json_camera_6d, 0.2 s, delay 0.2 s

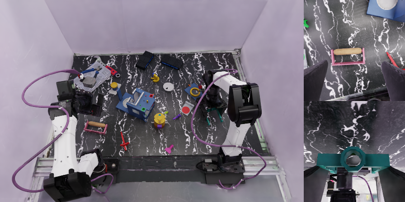R 326 79 998, 10 71 69, 97 -22 8, 79. L -278 28 862, 17 -15 97, 97 21 -13, 86. Camera 962, -1 -50 -87
{"right": {"position": [0.326, 0.079, 0.998], "rotation": [-0.212, -0.667, 0.715, 0.972, -0.220, 0.083], "gripper": 0.079}, "left": {"position": [-0.278, 0.028, 0.862], "rotation": [0.188, -0.965, -0.182, 0.968, 0.214, -0.134], "gripper": 0.086}}

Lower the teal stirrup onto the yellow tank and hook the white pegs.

{"right": {"position": [0.288, 0.016, 0.965], "rotation": [-0.308, -0.845, 0.437, 0.940, -0.340, 0.005], "gripper": 0.038}, "left": {"position": [-0.278, 0.028, 0.862], "rotation": [0.188, -0.965, -0.183, 0.968, 0.214, -0.134], "gripper": 0.086}}
